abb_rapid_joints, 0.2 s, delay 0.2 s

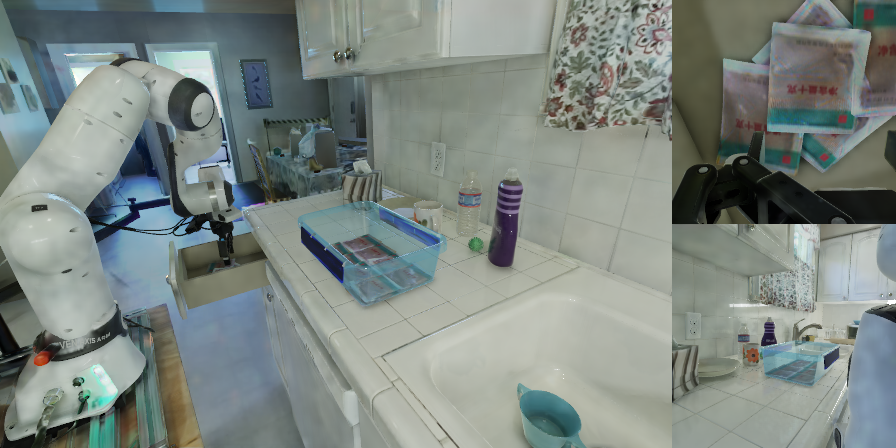R joints 16 41 31 -119 -43 149 102, 362 436 -115, 0 -1 -100, 39 92 -1, 88. Camera 156 -695 438, 47 79 -38, 84 -53 -7
MoveAbsJ [16.2,41.3,31.3,-118.7,-42.7,148.8,102.3], vmax, fine, tool0;
g_MoveTo 87.8;

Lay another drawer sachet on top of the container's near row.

MoveAbsJ [20.3,43.3,27.2,-117.0,-44.1,149.8,106.5], vmax, fine, tool0;
g_MoveTo 88.2;
